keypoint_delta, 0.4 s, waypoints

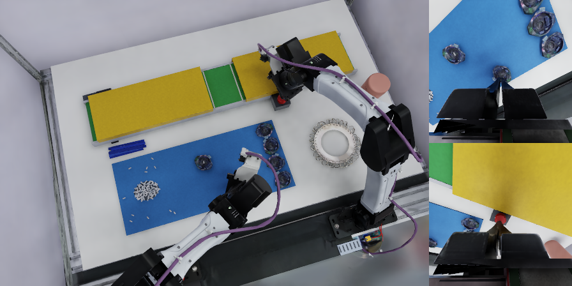R 216 980 461, -22 93 28, 79 0 62, 0. L 73 1003 162, 14 80 58, 97 1 -26, 2. Camera 1052, 0 96 29, 100 0 0

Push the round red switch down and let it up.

R501497498498498502498498502 L499499500496500499505501497
